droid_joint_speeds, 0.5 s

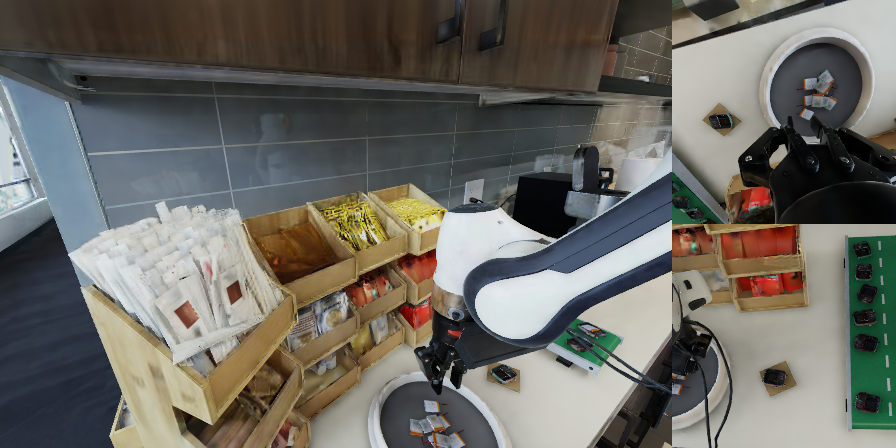R joints 4 -14 14 -153 7 141 27, 394 125 72, 1 3 -100, 28 96 3, 38. Camera 167 491 528, 81 -49 -32, -53 -85 -4

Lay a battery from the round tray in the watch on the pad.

[0.11, 0.04, 0.08, -0.05, 0.12, 0.15, 0.11, 0.56]
